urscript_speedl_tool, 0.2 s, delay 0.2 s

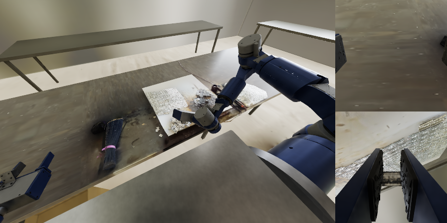R 70 519 438, -34 58 74, -92 -37 -13, 15. L -529 459 124, -40 36 85, 91 1 42, 86. Base. Head -25 50. Camera 594, 0 76 64, 100 0 0

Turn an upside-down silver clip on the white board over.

speedl(in_tool([0.027, -0.007, 0.018, -0.01, 0.01, -0.65]), a=5) # right
rq_move(227) # right
speedl(in_tool([0.000, 0.000, 0.000, 0.00, 0.00, 0.00]), a=5) # left
rq_move(0) # left
set_base([0.000, 0.000, 0.00])
set_head([0.00, 0.00])
